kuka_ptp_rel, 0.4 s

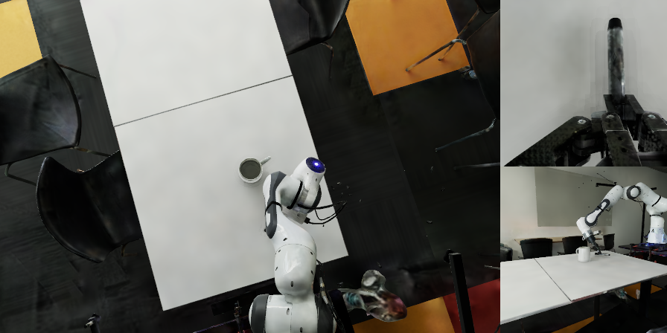R joints -15 57 -11 -83 25 107 8, 535 -172 35, -36 43 -83, 75 66 3, 14. Camera 613 -89 1557, 8 -2 -100, -31 -95 0

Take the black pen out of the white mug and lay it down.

PTP_REL {A1 -0.22, A2 1.99, A3 0.18, A4 1.27, A5 0.18, A6 0.49, A7 -0.28}
GRIP(0.0)
